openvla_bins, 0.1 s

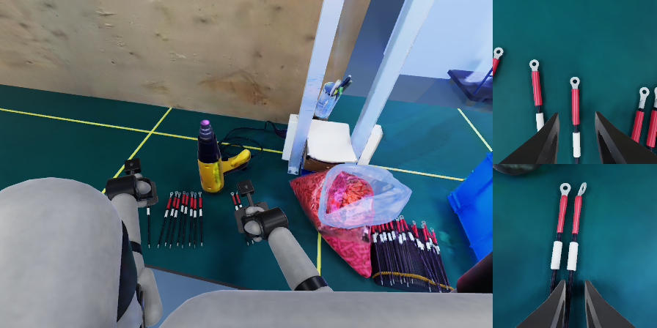R -2 165 791, -26 12 96, 93 -24 28, 17. L -330 108 789, -17 19 97, 96 -20 21, 31. Base. Camera 690, 2 -70 -71

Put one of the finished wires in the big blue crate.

128 128 128 129 128 129 46 128 128 128 128 128 128 92 128 128 128
